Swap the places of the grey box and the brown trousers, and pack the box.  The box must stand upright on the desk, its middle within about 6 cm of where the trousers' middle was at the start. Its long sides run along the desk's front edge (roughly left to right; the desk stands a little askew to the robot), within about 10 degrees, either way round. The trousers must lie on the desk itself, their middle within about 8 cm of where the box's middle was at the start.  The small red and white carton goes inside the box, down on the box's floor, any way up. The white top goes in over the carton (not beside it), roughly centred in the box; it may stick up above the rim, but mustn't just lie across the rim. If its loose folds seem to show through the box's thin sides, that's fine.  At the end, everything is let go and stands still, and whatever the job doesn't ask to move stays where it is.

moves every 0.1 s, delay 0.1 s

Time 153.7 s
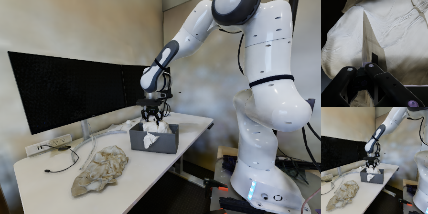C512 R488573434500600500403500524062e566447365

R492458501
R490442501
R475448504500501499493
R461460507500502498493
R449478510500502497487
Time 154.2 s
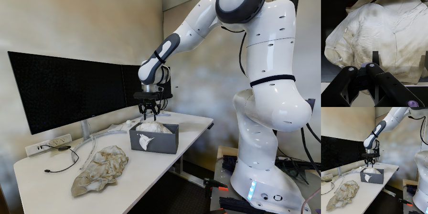C512 R481560436497600500402497522055e565448365

R439492512500502496492
R434501515500502496487
R431504517500502496493
R450502514500501496495
R469499510499501496500
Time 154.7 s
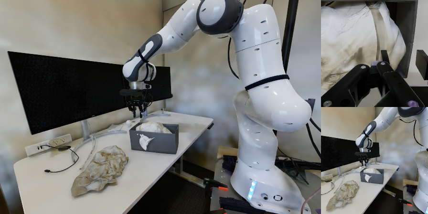C512 R460560440497600501403497523040e552453366

R486494506499500497500
R494490502
R497487499
R498487497
R498490497
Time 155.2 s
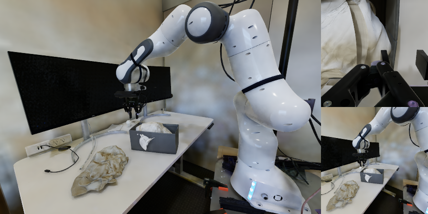C512 R457560442499600501403499523040e545457367

R499494497
R501498498
R501500498
R501501499
hold
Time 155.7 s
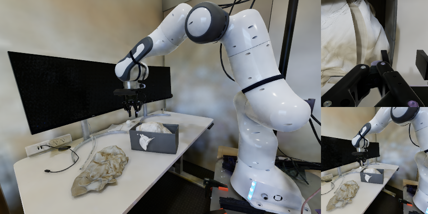C512 R456558441500600500403500523040e544458367

hold
R501513501500502500500
R501524502500503500500
R501536503500504500500
R499543505501504500500
R497545506502503501500
R497543506502502501500
R497540505503501501500
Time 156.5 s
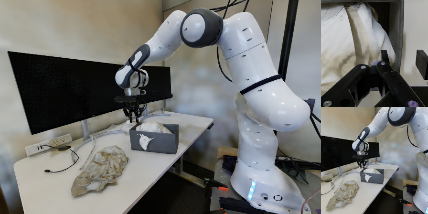C512 R457571441502600498404502527040e540461368

R497538505503500502500
R497527505503500502500
R497516505502499502500
R498507505502499502461
R497502505502499503461
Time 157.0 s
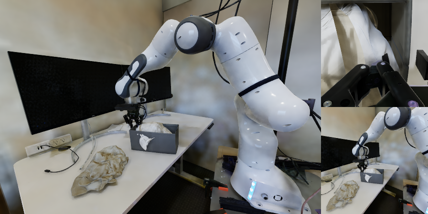C512 R457581441503600498404503527037e536464369

R497501505502499503463
R497501504502499503474
R498501503502500502484
R499501501501500501495
R500501500501500501495
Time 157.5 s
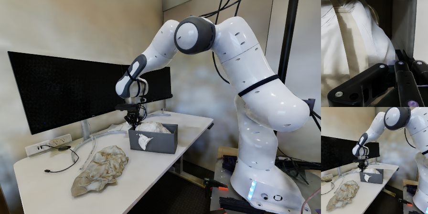C512 R456580442501600499404501527005e536464369

R501501500501500501495
hold
R502501499
R502501498
R493498499500492499495
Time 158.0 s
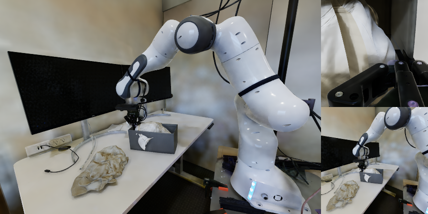C512 R456580442499600501404499527005e536464369

R485494500500485499495
R479495502500479499495
R474495505500476499495
R473495509500474498495
R474495512500473497495
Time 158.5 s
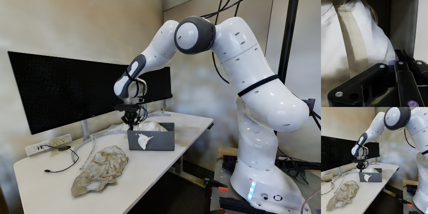C512 R450580441497600500400497504005e535465370

R477495513500473497495
R479495513501473496495
R483495513501473496495
R484495512501473496495
R487495513501473496495
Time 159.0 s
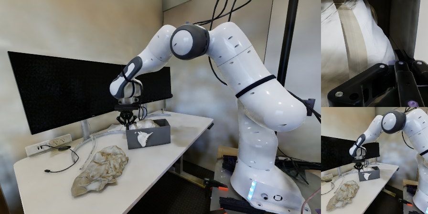C512 R443580442497600500404497471005e532469373

R489495514501473496495
R491495515501473496495
R492495516501473496495
R494495517501473496495
R496495518501473496495
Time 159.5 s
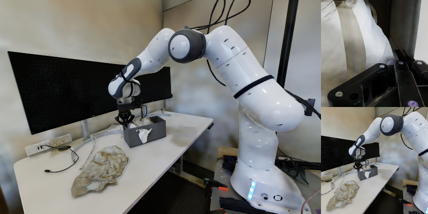C512 R441580445497600499419497442006e531471376

R498495519501472496495
R499495520501472496495
R500495517501480496495
R499495513501488496495
R499496509501494496495
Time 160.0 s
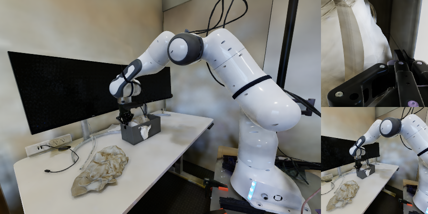C512 R441580449497600499438498422005e531473379

R498496506501497496495
R499495506501498496495
R499495506501498496495
R499495506500499497495
R498496505
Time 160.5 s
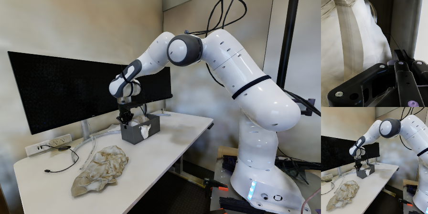C512 R441580449500600500440499420005e531474380

R498496504
R498497503
R499497500
R500498499
R500499498
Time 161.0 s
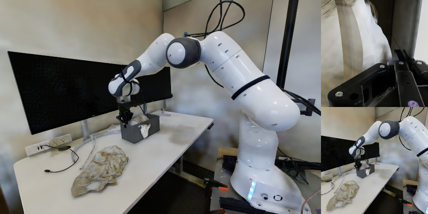C512 R440579451500600500440500420005e530475381

hold
R501500498
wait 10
R501502499
R501504499
R501504499500500500535
R501503500501500500535
R500487500501500500532
R500473501501500500523
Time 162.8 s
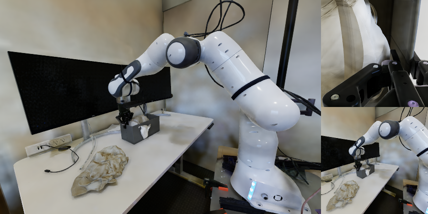C512 R440579450500600499440500420027e531474380

R500456496501499500514
R501445491
R499447471500496499509
R497453454500493499508
R495468436500490499514
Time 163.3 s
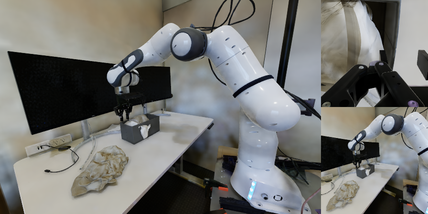C512 R439561445499600500442499418050e535468376

R496481425500489499508
R499494420500488498514
R501501420501488499508
R501505422501488499513
R499507424501488501507
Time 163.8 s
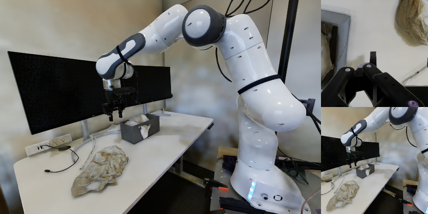C512 R436556414501600499455500411067e541460366

R498507425501488501513
R497507427502488502508
R496507427502488502514
R494507427502488502508
R496506451501492502506
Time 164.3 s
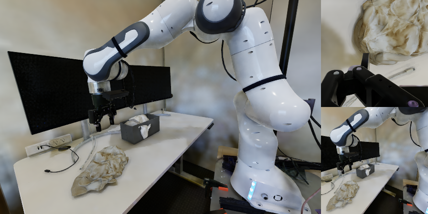C512 R434557383502600499470500405089e545456359

R497505476501496502500
R498504498
R498503508
R497503508
R497503508
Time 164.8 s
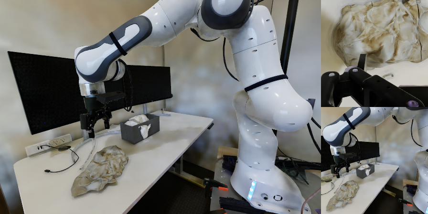C512 R434558376502600500473500404089e546455356

R497503506
R498502504
R499501502
hold
hold
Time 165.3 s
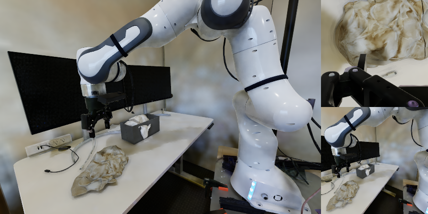C512 R433559377500600500473500404089e546455356

hold
R498512500
R497525500
R496542500
R494556500
R493560500
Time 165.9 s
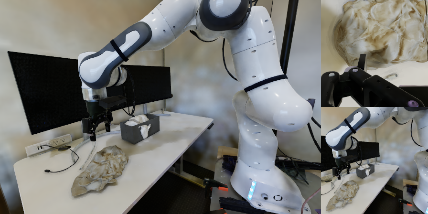C512 R434566378500600501473501404089e543457356

R493558499
R493550498
R494543497
R494539496
R495538496
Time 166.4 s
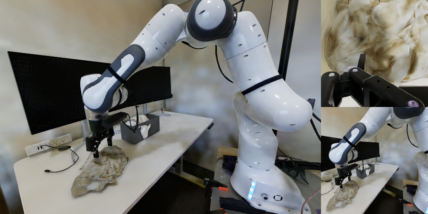C512 R433585379501600502474502403089e536462357

R495539495
R495540495
R495529495497500501460
R495518495497500501460
R495509495497500501460
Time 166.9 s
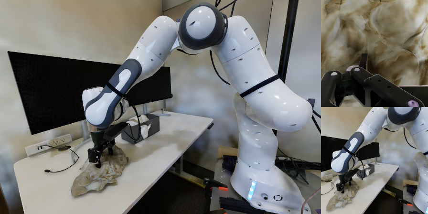C512 R432595379500600503475503403075e531466357

R498509494497501499460
R498509493497501499460
R498510491496501499460
R499512491496501499460
R499511493497501499466
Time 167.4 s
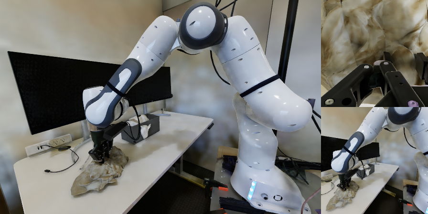C512 R432595378500600502475502403024e531466357

R498507497498500499477
R498506498498500499482
R498505499499500499488
R498505499499500499488
R498505499499500499488
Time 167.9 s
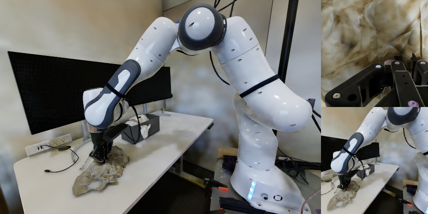C512 R432596378500600501474501403012e532466357

R500491500499501499490
R501477501
R503454503499503499490
R507432505499504499490
R513415509499506499490
R519406512500507499490
R533414522500511499490
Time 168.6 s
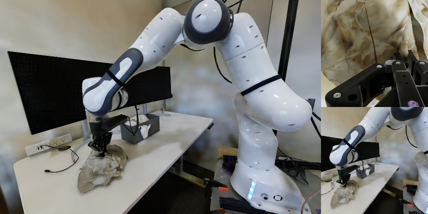C512 R433579380499600500472500404011e538461358

R545425531500515499490
R559449541501518499490
R569467547501519498490
R575481549501519498490
R576487549501519498490
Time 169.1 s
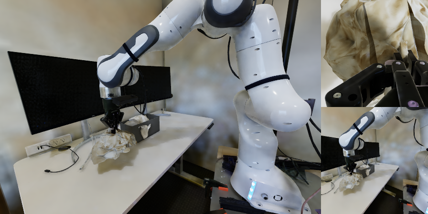C512 R448563396499600499455499411011e553451359

R575488548501519499490
R572488547502519500490
R570487548502518501490
R568488547503518502490
R565497546503519502490
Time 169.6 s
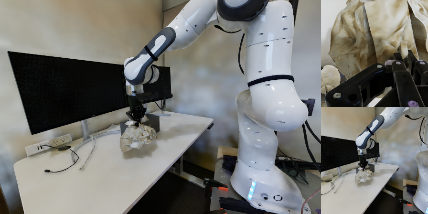C512 R474563416502600498438500422010e566447362

R562507544503519502490
R553527536502517502490
R544543530502515501490
R531551520502512501490
R520553514502510501490
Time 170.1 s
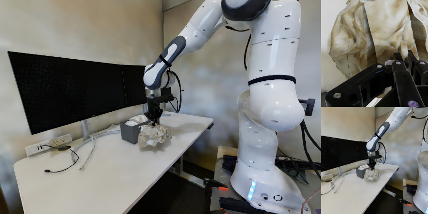C512 R494574430501600499424500435010e570446365

R509548509501507501490
R504542508501504501490
R501538507
R500537506
R499524504
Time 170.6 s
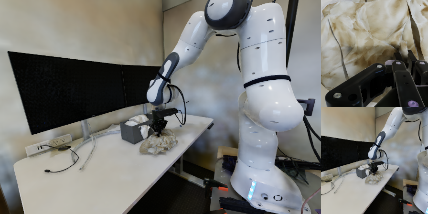C512 R497592432501600500421501439010e561450368

R498513503
R498505502500501501540
R499504502500501500540
R499504502500501500540
R498502502500501500540
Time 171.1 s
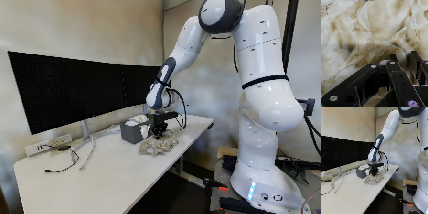C512 R497595432501600500420501439031e557451369

R498499502500501501540
R497497502500500501530
R497496502500500501520
R498497501500500501511
R499498500
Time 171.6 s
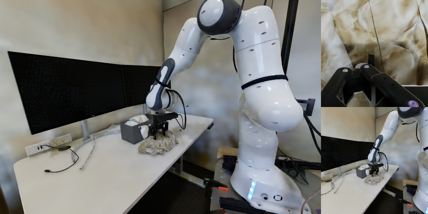C512 R497595433500600500420500440071e556452370

hold
hold
hold
hold
hold
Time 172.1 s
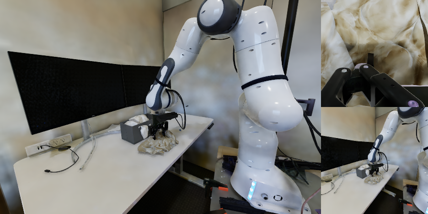C512 R496595433500600500420500440071e556452370

hold
hold
hold
hold
hold
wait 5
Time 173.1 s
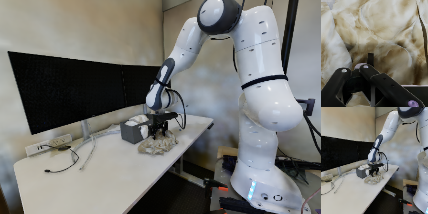C512 R496595433500600500420500440071e556452370

hold
hold
hold
hold
R499485500
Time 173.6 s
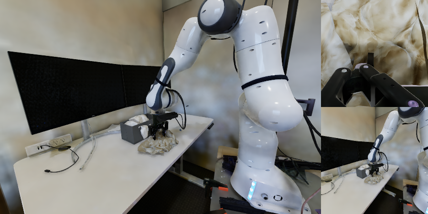C512 R497595433500600500420500440071e558451369

R497471501500499500500
R495449502
R494432503500498499500
R491421506
R488418507501500498500
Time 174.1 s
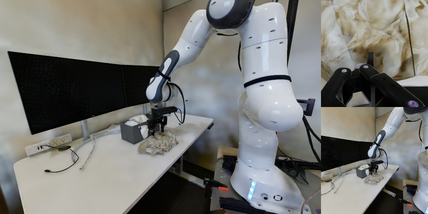C512 R494580433498600499422498437071e565448367

R475427511501498497495
R462438515501496496495
R446460521502494496489
R434479526502492495493
R426497529502490494488
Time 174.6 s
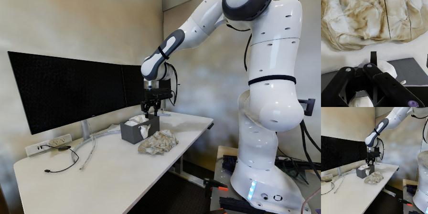C512 R482556436495600500426496432059e569447365

R420508530501490494494
R417513532501490494489
R416513533501490495494
R416511533501489495489
R416509533500489496494
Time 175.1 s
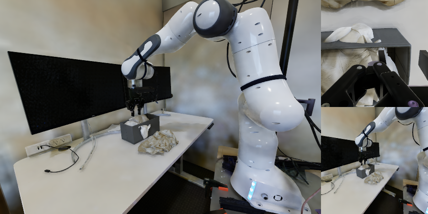C512 R455556444497600500436498424045e549456371

R438508527500492496495
R460508521500496496500
R478507514500498496500
R488504508500499497500
R491501505
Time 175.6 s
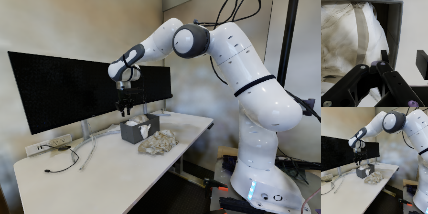C512 R442558450499600500440499420040e535467377

R493501503
R493501503
R493501503
R495500502
R498499501
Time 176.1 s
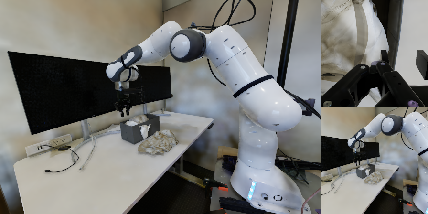C512 R440559450501600499441500419040e533470378

R500498501
R501498500
R502498500
R502499499
R502499499
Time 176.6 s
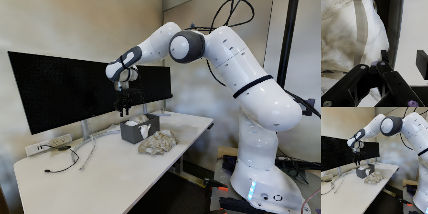C512 R439558451500600500441500419040e533470378

R502499498
R502499498
R502499498
R502499498
R502499498
R502499498
R502499498
R502500498
R502500498
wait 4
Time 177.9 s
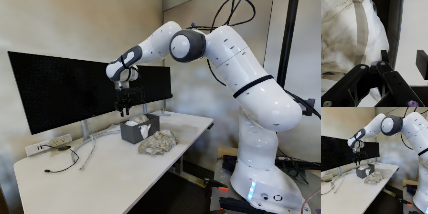C512 R440558450500600499441500420040e533470378

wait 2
R499500502
R499500502
R499512501501501500500
R499524499501503500500
R498535499501503500500
R497542499501503501500
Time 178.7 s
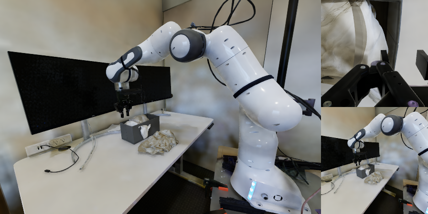C512 R441562449501600499439500421040e533470378

R495544501
R494543502
R493540503
R493539503
R492528503
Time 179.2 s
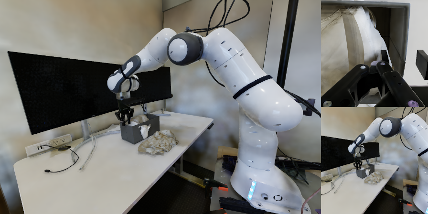C512 R442576449502600500438501422040e531473378

R492518502
R491509502501500502460
R491504502500500503460
R492504502500500502463
R492504502500500502473
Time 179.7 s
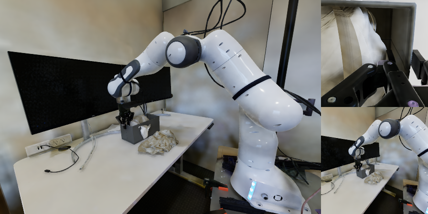C512 R441580449502600500437501422016e529474378

R493504502500500502484
R494504502500500502494
R495504502500500501495
R497504502500500501495
R498504502
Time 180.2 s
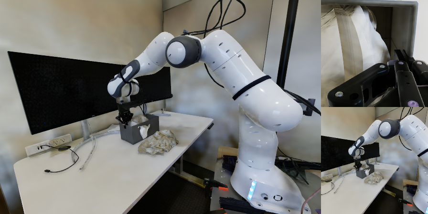C512 R440580449500600500437500422005e529474378

R498504502
R499504502
R499504501
R499504501
R496500488500498499495
R492496475500497499495
R489495460500494499495
R489495448500493499495
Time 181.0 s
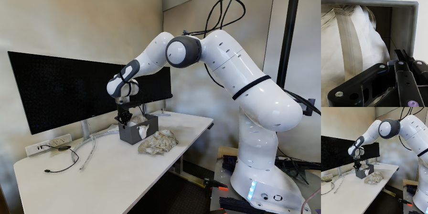C512 R437580445499600500439499421005e529474377

R492495441501491498495
R497495439501491498495
R503495439501490498495
R507495441502489497495
R509495442502489497495
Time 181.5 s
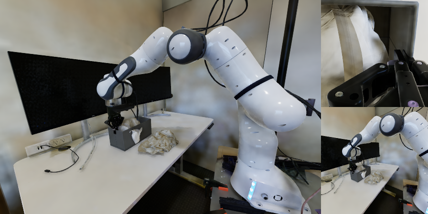C512 R429580425498600499449498414005e529472370

R510495442502488497495
R510495442502488497495
R510495443502488497495
R510495444502489498495
R510495445503489498495
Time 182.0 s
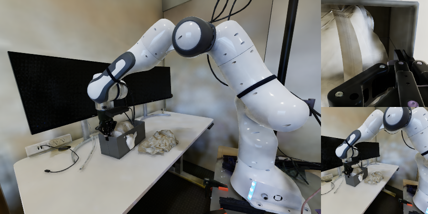C512 R426580403498600498461497408005e530468364

R510495445503490498495
R509495445503491498495
R508495446503492498495
R507495447503494498495
R505495448503496498495
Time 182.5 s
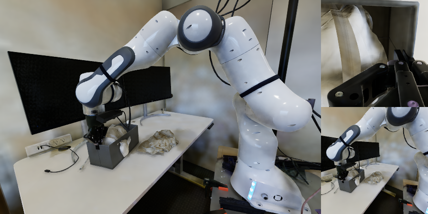C512 R423580382498600498471497404005e531466357

R503495449503498498495
R500495450503501498495
R497495451503504498495
R493495455503509498495
R488495458503513498495
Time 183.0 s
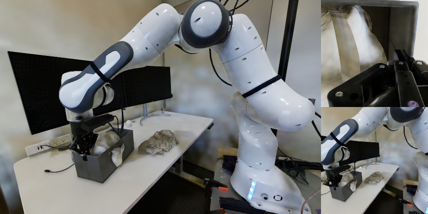C512 R420580361498600497469497405005e530467352

R484495467504517498495
R483495474503519497495
R484495483503522497495
R485496489503524496495
R491496496503518496495
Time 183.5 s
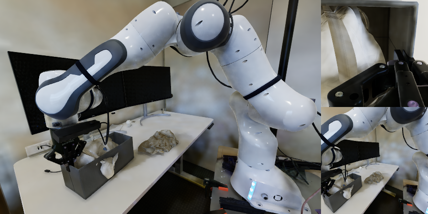C512 R413580349497600498448497415005e527470347

R497496499503511496495
R501495501502505496495
R504495502502503496495
R506495502502502496495
R507495502502501496495
